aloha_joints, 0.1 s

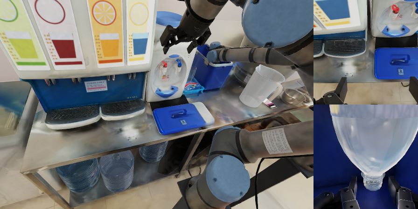R joints -74 -147 -59 -80 80 20, 749 -276 66, -22 -25 -94, -2 -97 26, 48. L joints -46 -53 -110 -85 71 40, 371 360 537, 48 1 -88, 0 -100 -1, 87. Camera -79 616 765, 65 -31 -69, -32 -94 12
[-0.805, -0.927, -1.924, -1.480, 1.242, 0.690, 0.99, -1.289, -2.560, -1.037, -1.402, 1.394, 0.342, 0.55]

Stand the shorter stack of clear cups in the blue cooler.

[-0.805, -0.927, -1.924, -1.480, 1.242, 0.690, 1.00, -1.286, -2.555, -1.015, -1.429, 1.394, 0.344, 0.55]
